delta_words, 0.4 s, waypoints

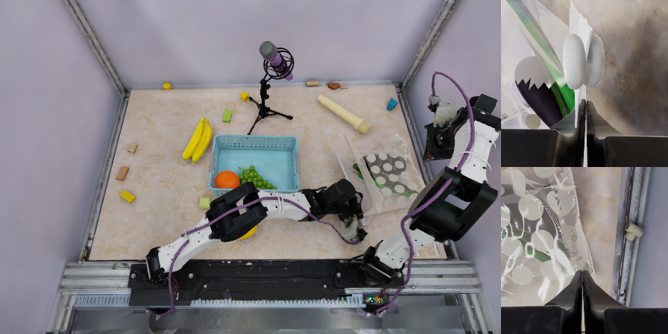R 509 808 476, -1 91 41, 100 1 1, 0. L 331 936 400, 83 54 15, -53 84 -11, 2. Camera 964, -3 87 48, 100 3 0

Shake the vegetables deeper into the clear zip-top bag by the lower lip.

R left 13 down 1 near 2 tipaway 0 L right 1 up 3 away 1 tipaway 1 open 18
